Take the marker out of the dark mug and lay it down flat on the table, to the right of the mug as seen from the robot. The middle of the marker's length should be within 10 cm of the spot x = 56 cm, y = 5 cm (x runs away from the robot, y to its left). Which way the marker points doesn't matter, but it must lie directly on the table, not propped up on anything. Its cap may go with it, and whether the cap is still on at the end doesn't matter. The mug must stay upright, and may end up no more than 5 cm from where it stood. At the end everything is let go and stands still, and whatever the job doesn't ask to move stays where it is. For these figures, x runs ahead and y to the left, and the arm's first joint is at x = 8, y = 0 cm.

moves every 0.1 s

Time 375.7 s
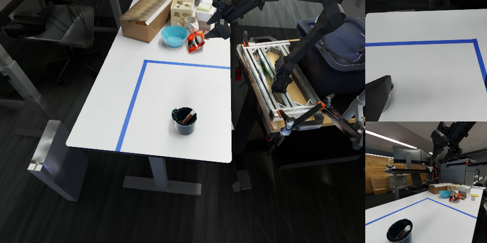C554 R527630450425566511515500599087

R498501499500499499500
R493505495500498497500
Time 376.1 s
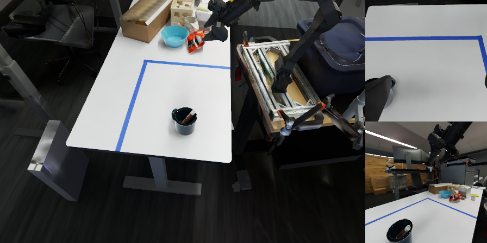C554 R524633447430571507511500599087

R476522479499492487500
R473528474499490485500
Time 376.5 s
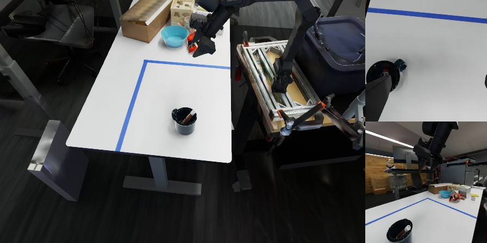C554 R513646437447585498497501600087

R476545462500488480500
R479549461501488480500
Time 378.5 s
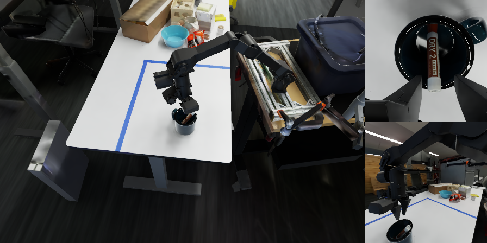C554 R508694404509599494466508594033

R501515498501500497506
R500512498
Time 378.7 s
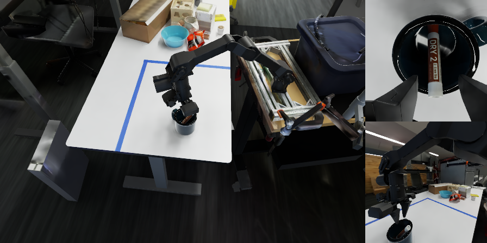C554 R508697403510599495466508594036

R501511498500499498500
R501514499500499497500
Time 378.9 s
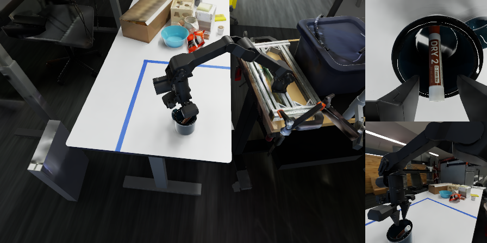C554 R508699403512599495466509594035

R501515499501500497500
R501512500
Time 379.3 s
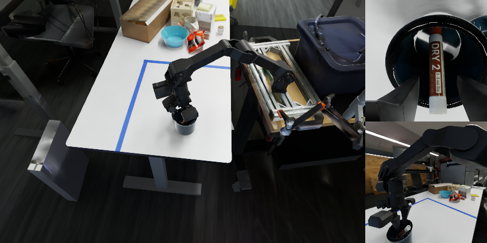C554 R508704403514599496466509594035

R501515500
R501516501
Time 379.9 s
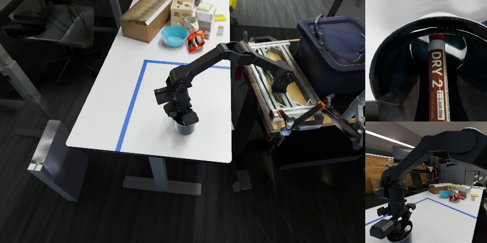C554 R509712403514599496466509594035

R501509501
R500507500
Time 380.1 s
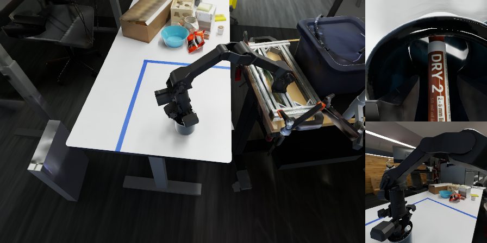C554 R509713403514599496466509594035

R500503500500500499473
R500501500500500499473
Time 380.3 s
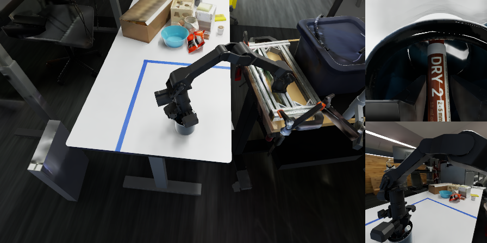C554 R509714403514599496466509594019

R500500501500500500486
R499500500500500501494
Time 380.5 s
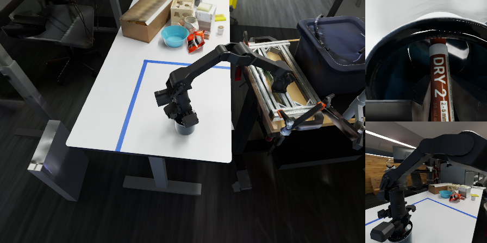C554 R509714403514599496466509594015

R501500500500500500494
R501501500500500499494
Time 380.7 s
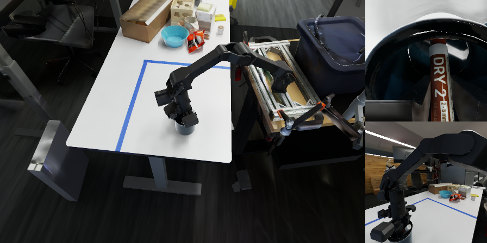C554 R509714403514599496466509594015

R504487503500500502490
R507473505499501505490
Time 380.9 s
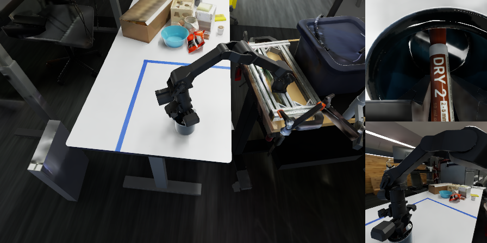C554 R511711403513599495466509594015

R509464507498502512490
R507461507496503518490
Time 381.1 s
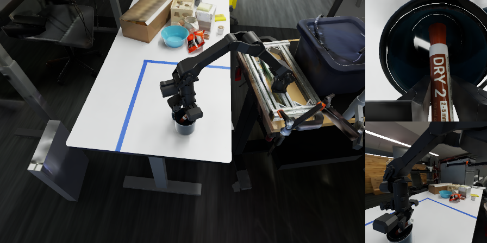C554 R512703404503600494466507594015

R506461509495503520490
R504460510495503520490
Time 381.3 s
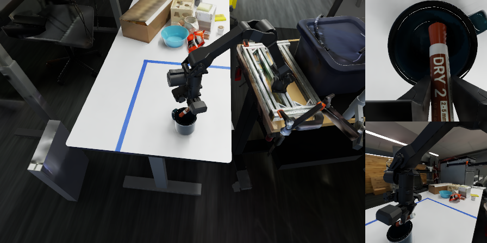C554 R513695406489599490467506594015

R502462515496503520490
R500464518495504520490
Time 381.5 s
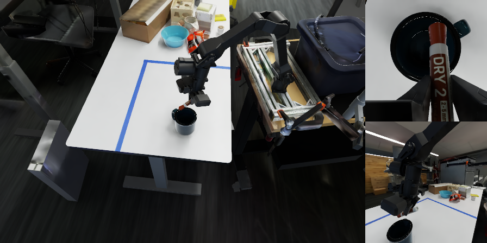C554 R513688409475596488469504595015

R500480512497502512490
R500492503499501504490
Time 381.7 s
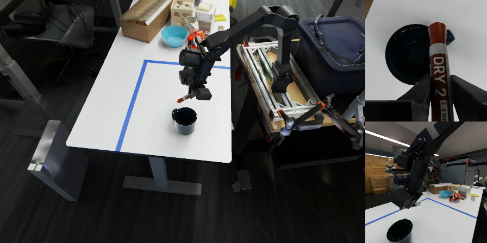C554 R513684412468594487471503596015

R501500499
hold
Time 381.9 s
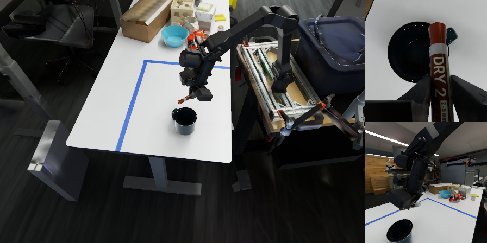C554 R513684411468594487470503595015

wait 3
R499503501
R494507503499500501490
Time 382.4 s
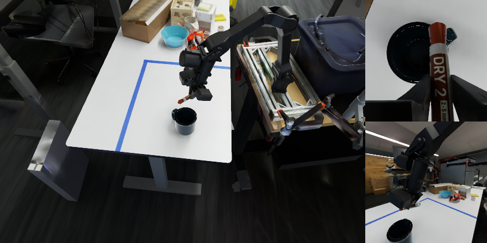C554 R513685412468594487471503596015

R488514507498500503490
R484521512498501504490
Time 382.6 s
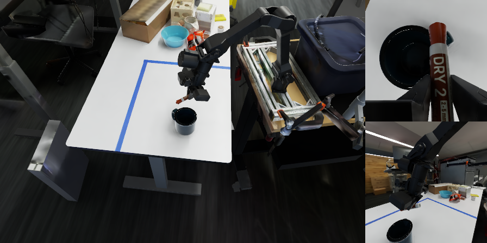C554 R510688413466593486471504596015

R481527515497501505490
R479530519496501506490
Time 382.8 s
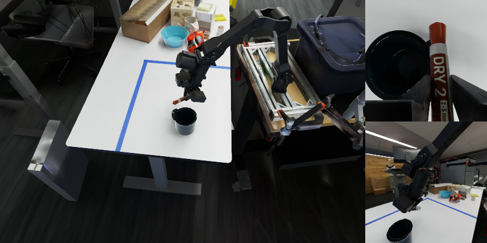C554 R506694417462591484472505596015

R479533523497501508490
R482535527497502508490
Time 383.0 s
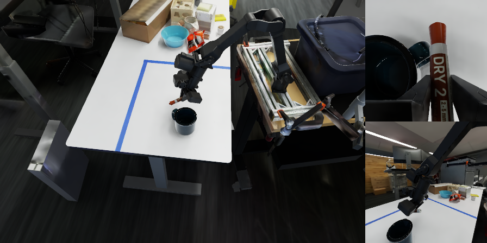C554 R502701422457589483473506596015

R485536530497502509490
R488535531497502509490
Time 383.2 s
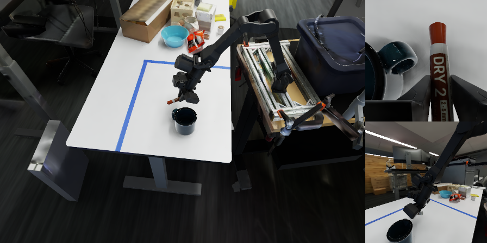C554 R500708428451585481474506596015

R491533531498501509490
R494529530499501509490
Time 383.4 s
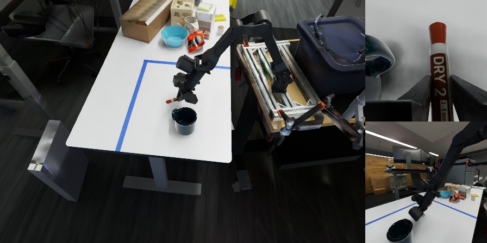C554 R498715434446582481475506597015

R498526529500501509490
R502523526500501508490
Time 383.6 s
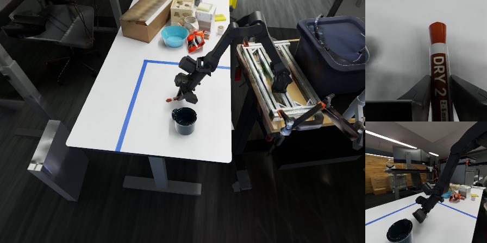C554 R498720440441578481475504597015

R503519523500501507490
R504515519500501506490
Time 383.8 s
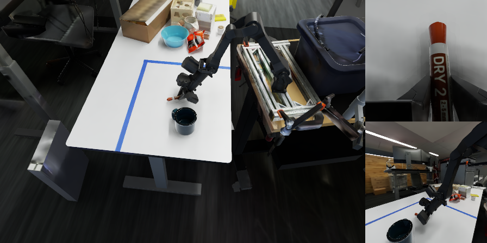C554 R499723444437575482476503597015

R504510513500501505490
R503506507
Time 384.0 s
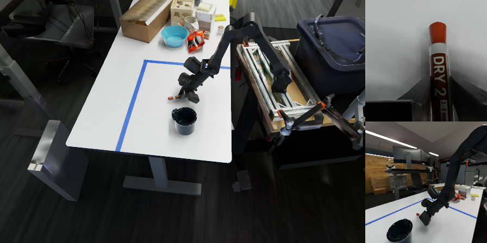C554 R500725447434573483477502597015

R501502502
hold
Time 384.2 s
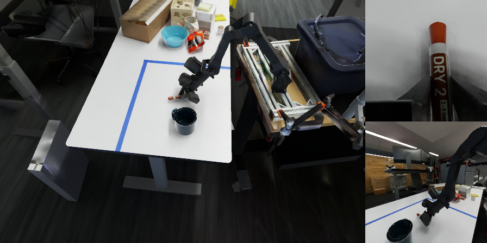C554 R500725447434573482477502597015

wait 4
R500501500
R500504500
R500505500
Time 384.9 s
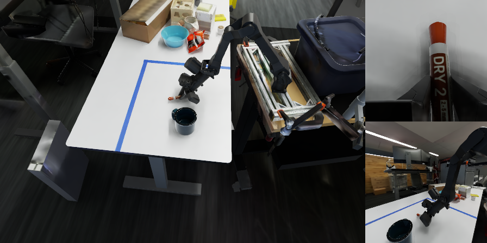C554 R500726447434573482477502597015

R500505500
R499503501
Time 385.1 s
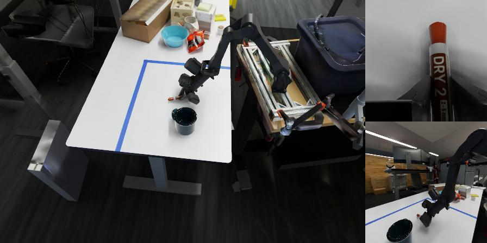C554 R500727447434573482476502597015

R500504501
R500504500
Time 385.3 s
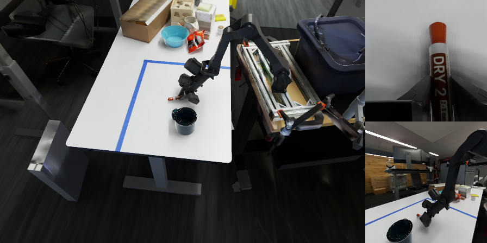C554 R500727447434573482476502597015

R500500500
R500500500
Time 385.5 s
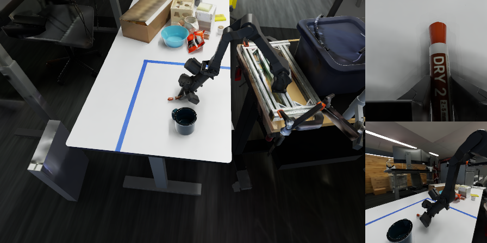C554 R500727447434573482476502597015

hold
hold
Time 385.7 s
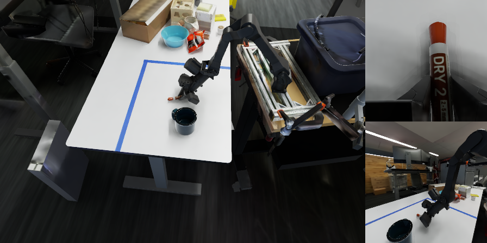C554 R500727447434573482476502597015

R501502500500500500518
R500501500500500500518
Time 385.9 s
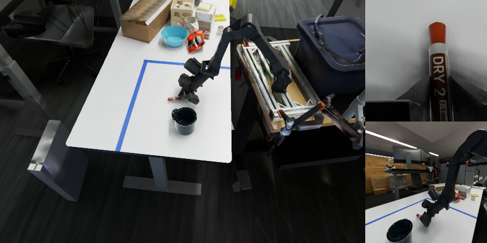C554 R500727446434573482476502597025

R501501500500500500516
hold
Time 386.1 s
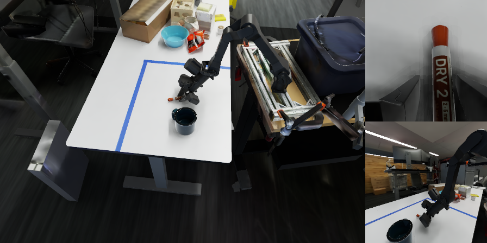C554 R500727446434572481476503597033

hold
hold
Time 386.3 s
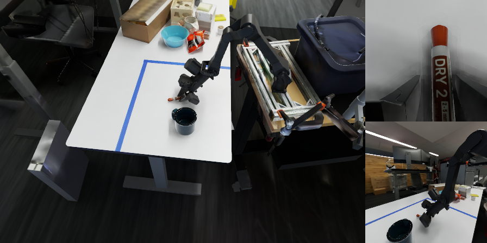C554 R500727446433572481476503597032

hold
R500481501500500500513
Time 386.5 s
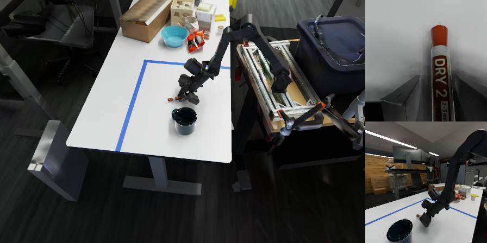C554 R500726446434573482476502597035

R500460500500500500513
R505445500500500500517
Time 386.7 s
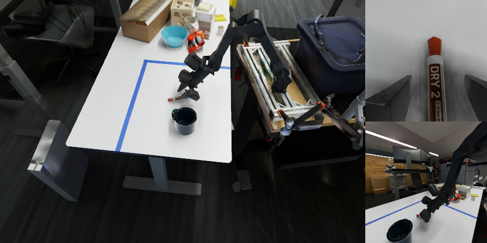C554 R500717447434573483477502597049

R511441502500499501507
R509464501500499501506
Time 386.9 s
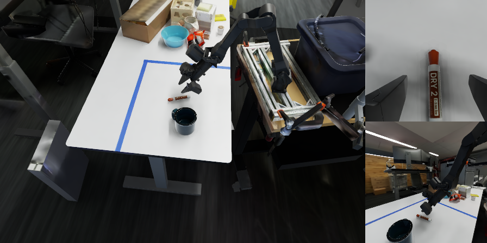C554 R502707448434573483477502597056

R503488500
R500499498
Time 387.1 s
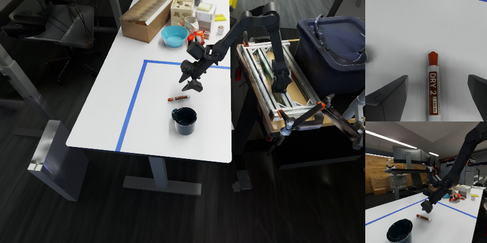C554 R502706448434573482476501597055

hold
hold
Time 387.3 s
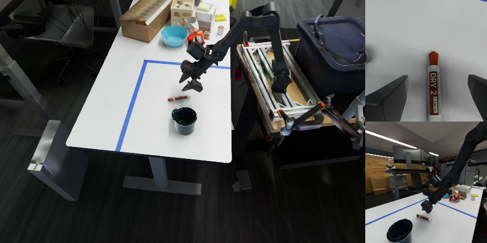C554 R502706448434573482476501597055

hold
hold
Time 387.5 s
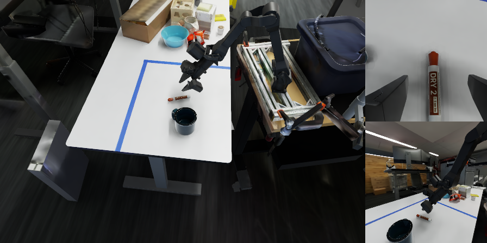C554 R502706448434573482476501597055

hold
hold
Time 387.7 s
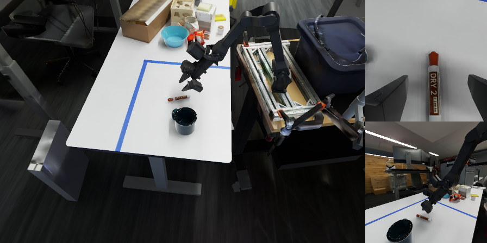C554 R502706448434573482476502597055

hold
hold
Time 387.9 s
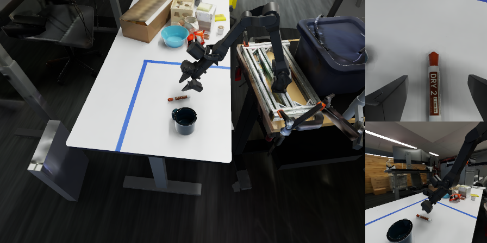C554 R502706448434573482476502597055

hold
hold
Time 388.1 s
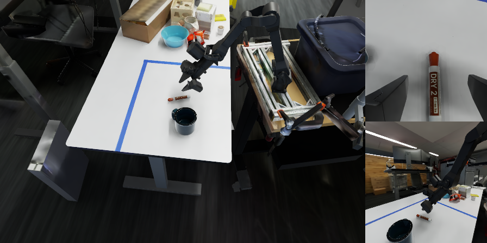C554 R502706447434573482476502597055

hold
hold
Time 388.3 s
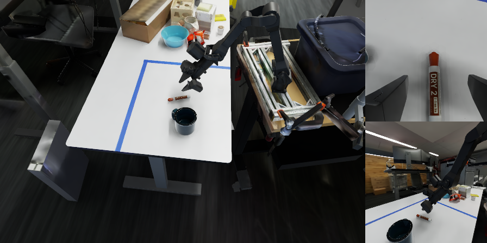C554 R502706447434573482476502597055

done
